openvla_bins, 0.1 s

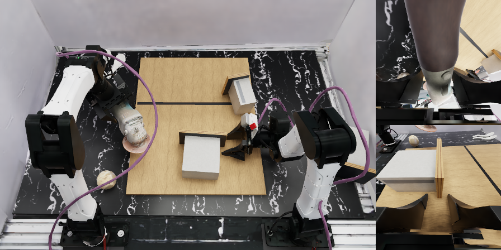R 131 66 1042, -99 0 16, 8 -85 52, 54. L -216 -46 996, 18 33 93, 79 -61 6, 75. Camera 953, 0 -51 -86

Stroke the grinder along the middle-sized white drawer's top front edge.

128 128 128 128 128 128 153 133 126 126 130 128 128 94
